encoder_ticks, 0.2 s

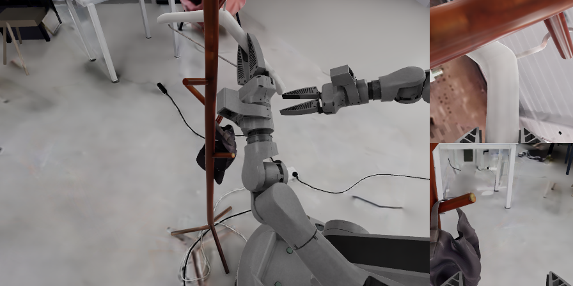R joints -116 -6 23 -159 12 -27 19, 366 -252 980, 89 20 -42, 25 -97 6, 65. L joints 57 7 16 -118 -80 33 -17, 481 -137 1220, 49 -77 41, -56 9 83, 29. Camera 263 450 1563, 30 -57 -76, -88 -47 1
725,1985,2308,244,2180,1743,2262,65,2697,2127,2234,700,1139,2420,1853,29

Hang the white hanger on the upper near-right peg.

824,1879,2372,305,2212,1683,2355,66,2706,2153,2206,727,1121,2431,1805,0
